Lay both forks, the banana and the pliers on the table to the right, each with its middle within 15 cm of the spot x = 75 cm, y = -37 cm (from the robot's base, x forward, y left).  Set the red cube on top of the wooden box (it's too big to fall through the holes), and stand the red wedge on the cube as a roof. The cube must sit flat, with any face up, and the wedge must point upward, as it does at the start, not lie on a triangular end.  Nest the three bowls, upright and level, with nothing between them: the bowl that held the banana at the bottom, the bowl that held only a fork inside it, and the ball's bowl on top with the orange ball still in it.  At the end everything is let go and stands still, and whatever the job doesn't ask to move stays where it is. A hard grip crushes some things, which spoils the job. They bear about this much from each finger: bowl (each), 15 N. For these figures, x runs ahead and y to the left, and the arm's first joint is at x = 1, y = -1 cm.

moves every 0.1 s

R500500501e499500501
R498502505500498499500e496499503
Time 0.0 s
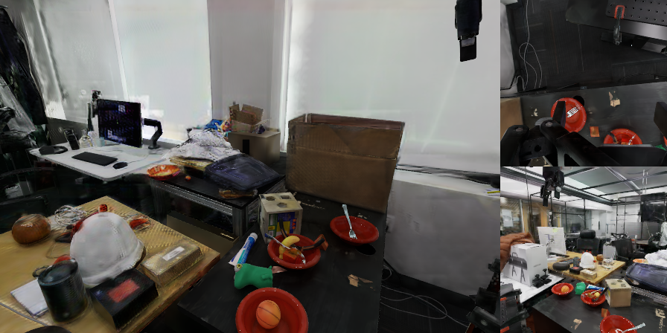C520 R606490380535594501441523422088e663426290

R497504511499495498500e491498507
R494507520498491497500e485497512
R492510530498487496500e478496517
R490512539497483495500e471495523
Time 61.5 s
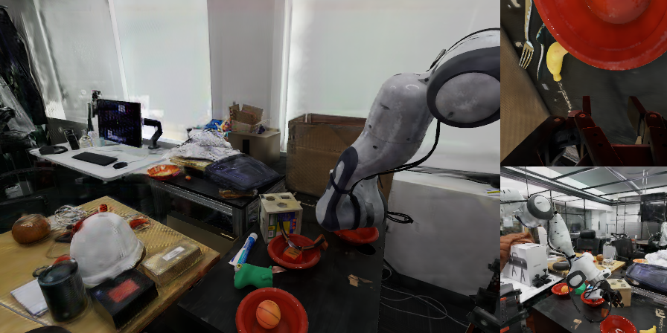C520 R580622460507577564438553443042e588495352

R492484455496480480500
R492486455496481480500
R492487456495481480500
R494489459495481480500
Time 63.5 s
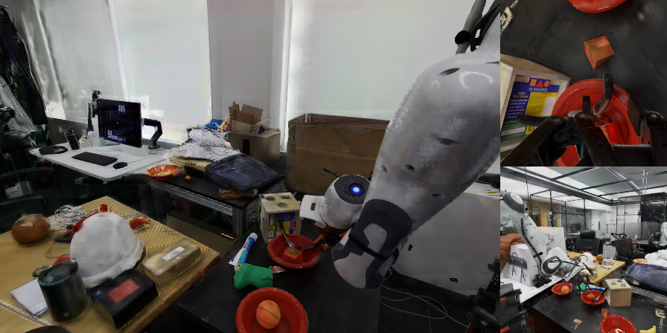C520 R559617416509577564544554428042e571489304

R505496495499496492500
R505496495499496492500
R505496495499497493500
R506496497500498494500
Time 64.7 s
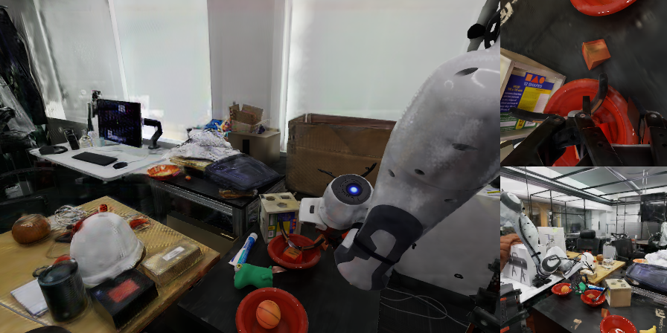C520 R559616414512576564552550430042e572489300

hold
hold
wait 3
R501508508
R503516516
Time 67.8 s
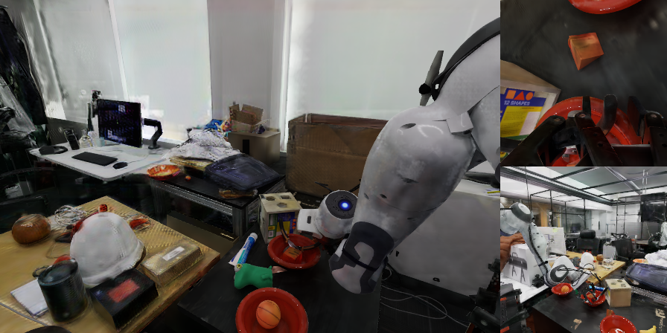C520 R562630425513576564552550430042e570503312

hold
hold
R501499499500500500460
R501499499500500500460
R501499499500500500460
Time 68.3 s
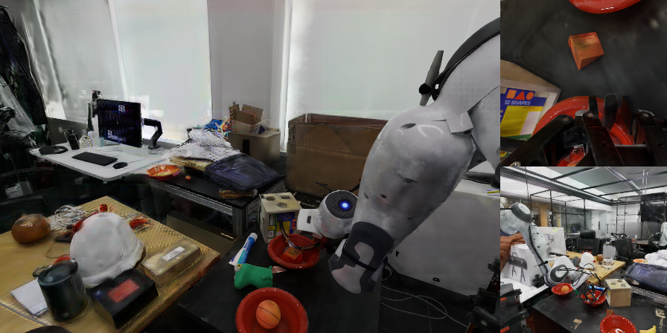C520 R561630425512576564551550430025e570503312

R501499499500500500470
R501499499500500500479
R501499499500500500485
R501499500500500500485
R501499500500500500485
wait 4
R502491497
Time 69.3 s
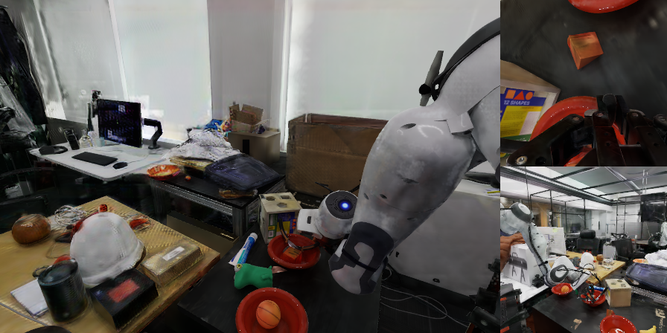C520 R562630425512576564551550430015e570503312

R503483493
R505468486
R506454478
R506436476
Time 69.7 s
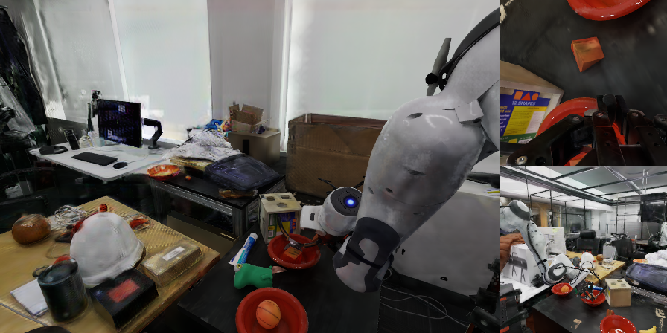C520 R563624423512575565551551431015e571498310

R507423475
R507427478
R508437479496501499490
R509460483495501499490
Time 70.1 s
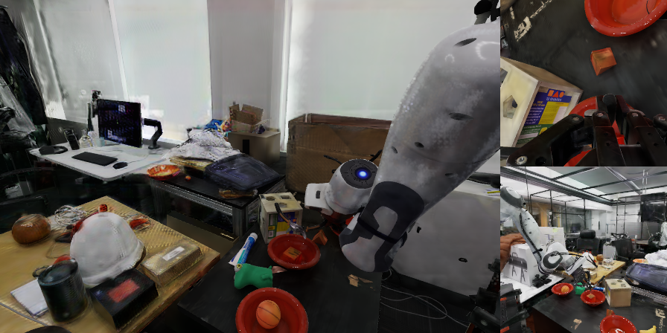C520 R563605419511574566551553433015e573483303

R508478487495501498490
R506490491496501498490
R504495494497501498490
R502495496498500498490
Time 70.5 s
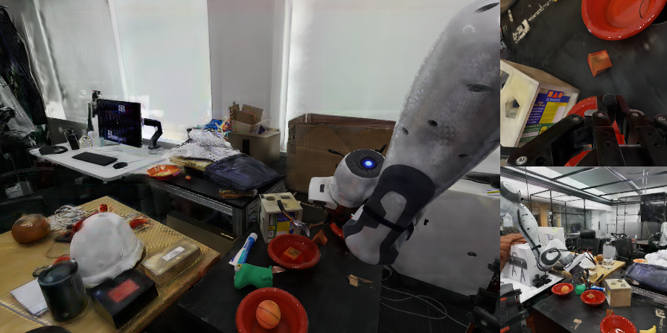C520 R564602417511575565551552431015e575478302

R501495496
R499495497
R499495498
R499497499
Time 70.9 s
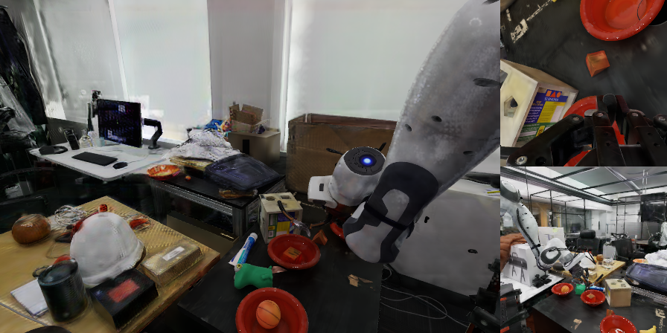C520 R564601417512576564552550431015e575477300

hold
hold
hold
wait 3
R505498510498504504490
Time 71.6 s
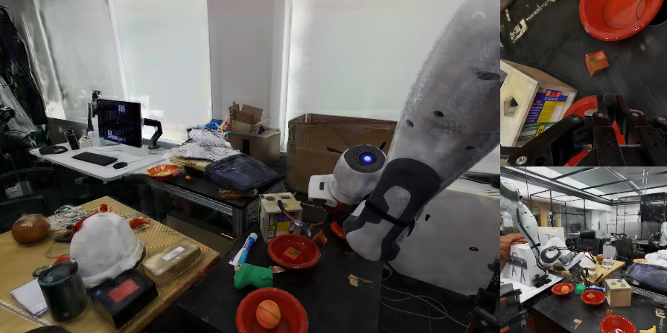C520 R565601416512576563552550430015e576476302

R510495519497507507490
R516492531495512512490
R518490539493515516490
R511491534494512515490
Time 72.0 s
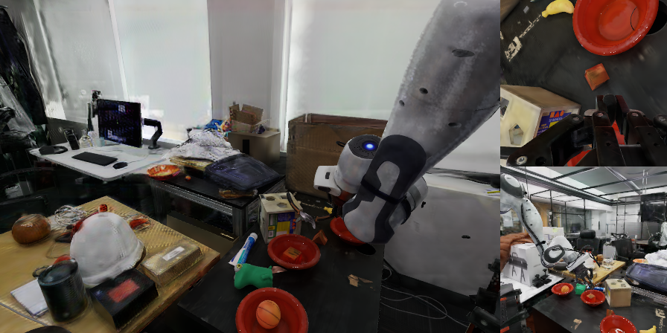C520 R572600424514580559539550423015e578471312

R508490537494512517490
R505492538494513518490
R500495528495510515490
R501498532495511516490
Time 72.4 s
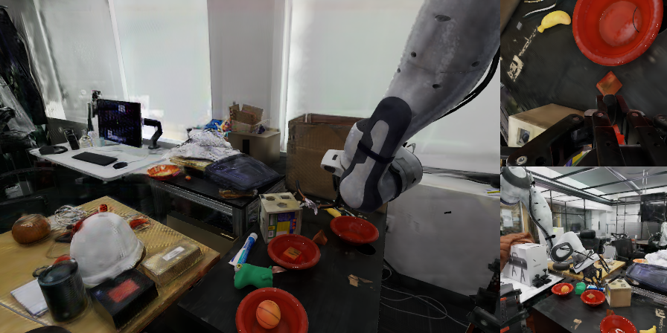C520 R577597434510585552521549416015e587464329

R502502535494513517490
R503508540493516519490
R505512545493517520490
R505518547492518520490
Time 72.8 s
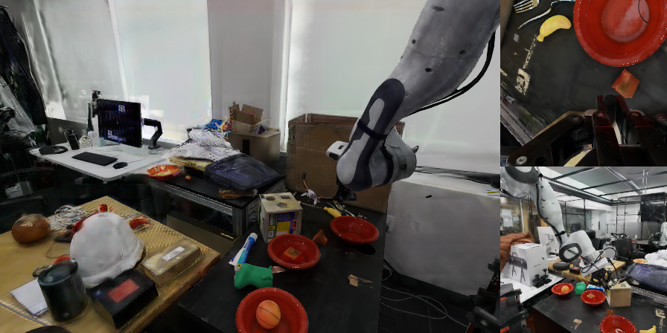C520 R580598443503588547502547412015e596461343

R502524546491519520490
R497521532493514515490
R493528530493514515490
R490537529493515515490
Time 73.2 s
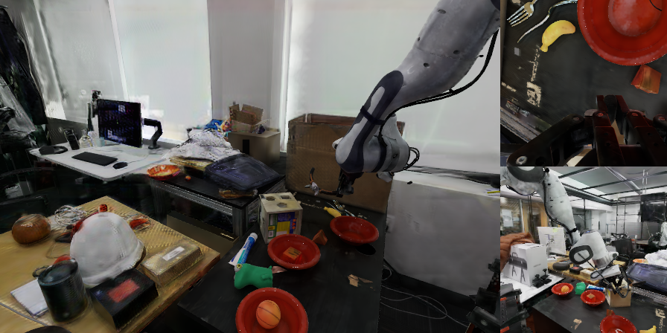C520 R583600456494591540480538410014e609463358

R489537522494513513490
R491544526494515513490
R491549529493516515490
R490546526494515514490
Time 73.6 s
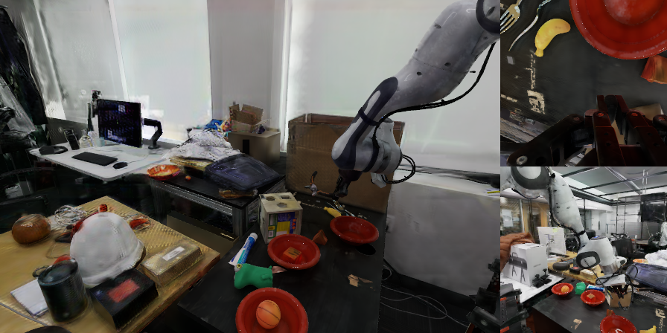C520 R583607462488592536466530411014e615470366

R490550529493516515490
R490552531493517516490
R489549527493516514490
R489551529493517515490
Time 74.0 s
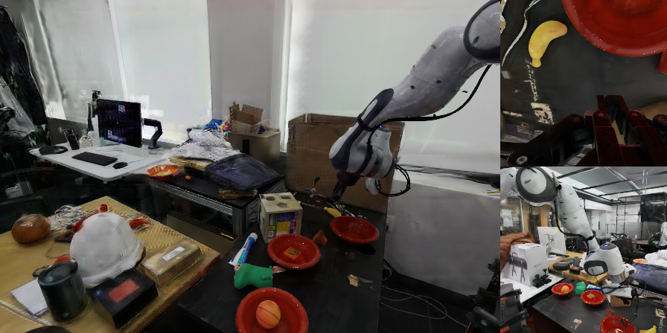C520 R583616470481593533452520415014e621480373

R488554530493518516490
R488549526494516515490
R489552526494515515490
R490553523494515514490
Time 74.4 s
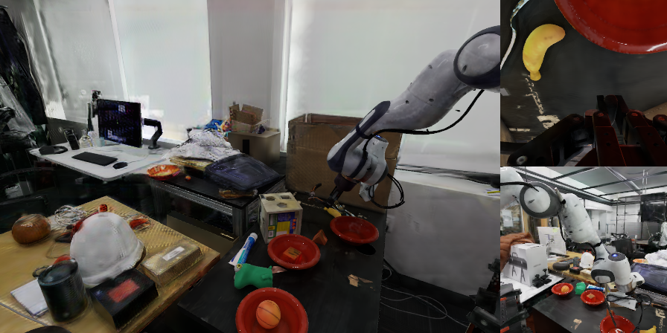C520 R582625477474592531440510421014e624492378

R490549520494513513490
R491547514496510510490
R491544509497508507490
R491541505498506505490
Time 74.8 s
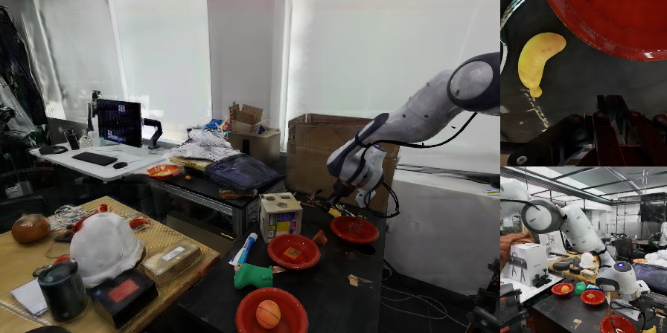C520 R582633482470591530435503424014e626502380

R491538502498505504490
R492534500498504504490
R492531499498504503490
R493530498498504503490
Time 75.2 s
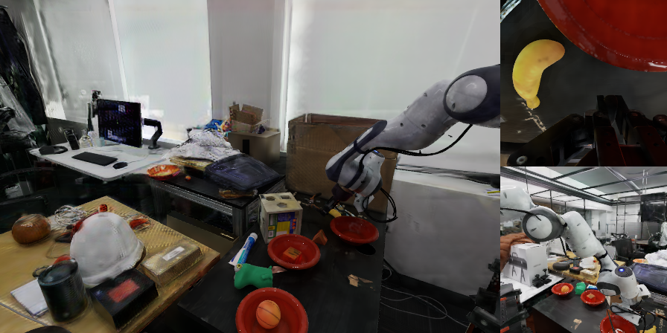C520 R581638483469590530434502425014e626508380

R493529497498504503490
R494530496498504503490
R494529496498504502490
R494526496498504502490
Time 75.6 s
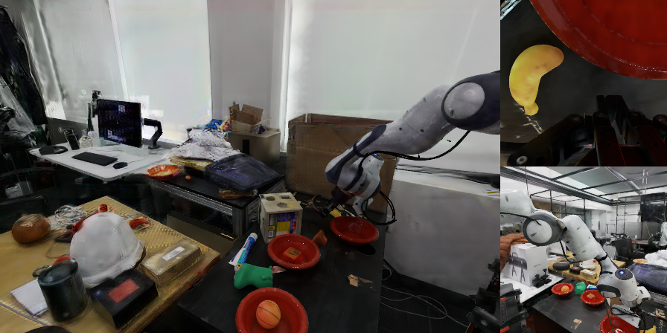C520 R581641483469590530434502425014e626511380

R494523495498503502490
R495521495498503502490
R495520495498503502490
R496518495499503501490
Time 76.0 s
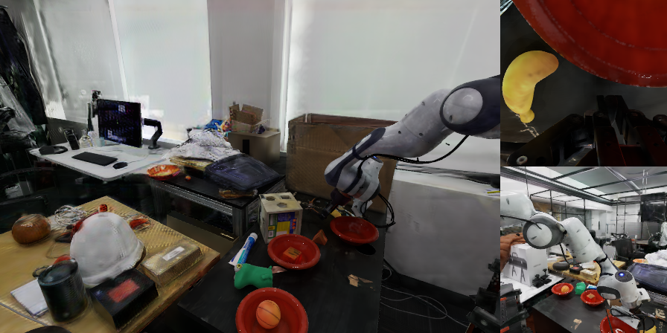C520 R580643482468590529433501426014e626514380

R497514497
R498508499
R500502502
R501498503
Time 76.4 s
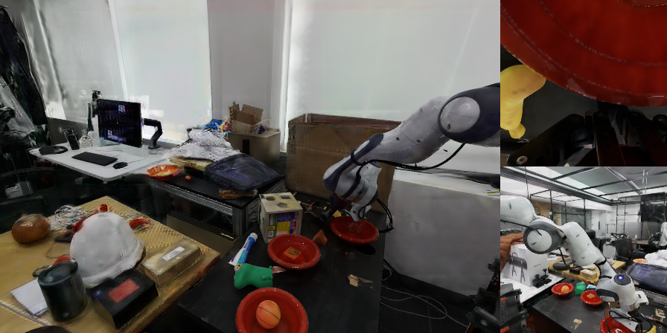C520 R579647482468590529432500427014e625517379

R502497502
R502498500
R502498499
R502498499
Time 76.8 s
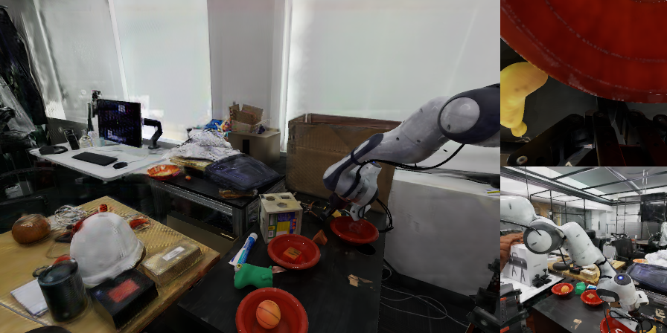C520 R579646482468590530431500427014e625518379

R502498499
R502498499
R502499499
R502499498
R502499498
R501499498
R501499497
R501499497
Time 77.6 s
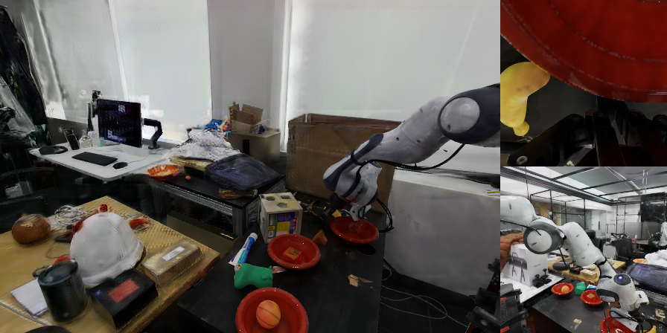C520 R579646482468590530431500428014e625518379

R501499498
R500498498
R500498499
hold
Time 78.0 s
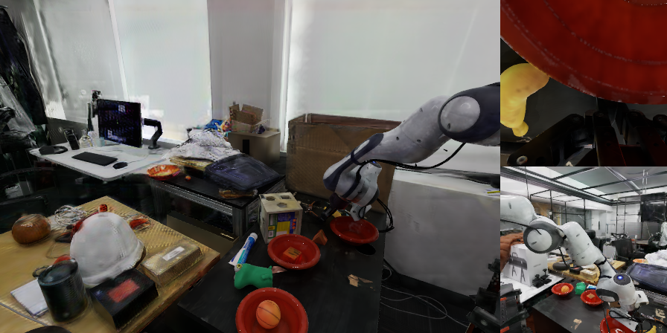C520 R580646482469590530431500427014e625517379

hold
hold
hold
hold
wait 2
